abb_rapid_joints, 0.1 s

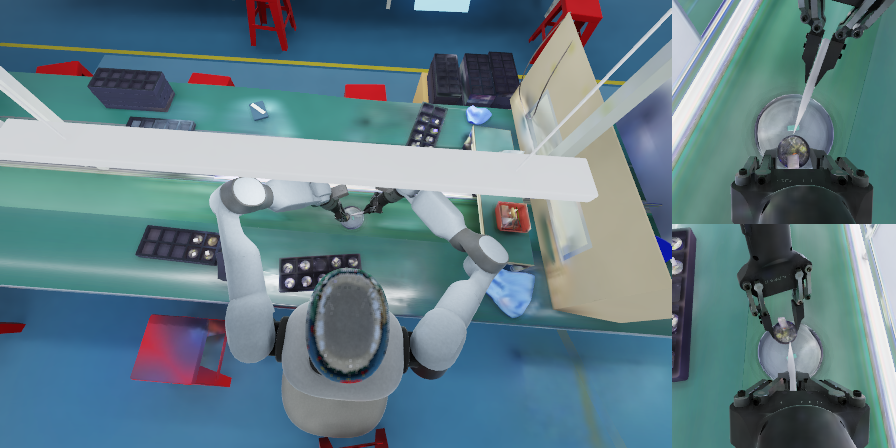R joints 9 54 -46 73 18 -29 -66, 555 -72 83, 1 45 -89, 100 -1 0, 9. L joints -45 -72 111 -80 -94 23 19, 548 12 38, 13 -36 -93, -94 -34 0, 41. Camera -34 18 1237, 41 2 -91, 8 -100 1
T_ROB_R: MoveAbsJ [9.4,54.5,-46.3,73.2,18.4,-28.5,-65.9], vmax, fine, tool0;
T_ROB_R: g_MoveTo 9.1;
T_ROB_L: MoveAbsJ [-44.7,-72.4,111.4,-80.0,-93.7,22.6,18.7], vmax, fine, tool0;
T_ROB_L: g_MoveTo 40.8;

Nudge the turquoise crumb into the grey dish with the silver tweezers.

T_ROB_R: MoveAbsJ [9.3,54.2,-46.4,73.4,18.7,-28.5,-65.7], vmax, fine, tool0;
T_ROB_R: g_MoveTo 0.0;
T_ROB_L: g_MoveTo 28.1;
